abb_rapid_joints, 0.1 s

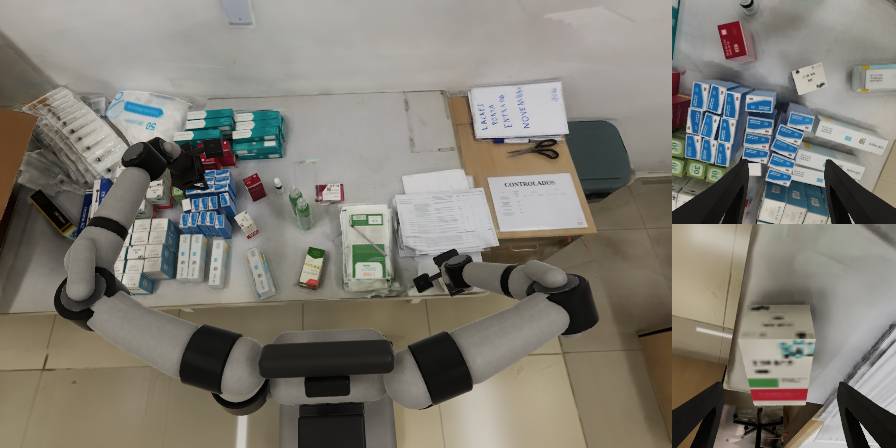R joints -91 63 -129 -107 -4 25 -32, 264 -352 76, 9 -25 -96, 95 32 0, 71. L joints -80 63 -69 -84 22 23 -74, 475 326 298, 8 -25 -97, -95 -30 0, 47. Camera -41 -17 1161, 40 0 -91, -2 -100 -1
T_ROB_R: MoveAbsJ [-91.1,63.2,-129.3,-107.4,-4.4,24.8,-31.6], vmax, fine, tool0;
T_ROB_R: g_MoveTo 71.0;
T_ROB_L: MoveAbsJ [-79.6,63.4,-68.6,-83.8,22.1,23.0,-73.7], vmax, fine, tool0;
T_ROB_L: g_MoveTo 47.1;

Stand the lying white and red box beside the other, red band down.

T_ROB_R: MoveAbsJ [-88.5,62.7,-128.7,-106.3,-4.7,24.8,-30.0], vmax, fine, tool0;
T_ROB_R: g_MoveTo 72.2;
T_ROB_L: g_MoveTo 48.6;
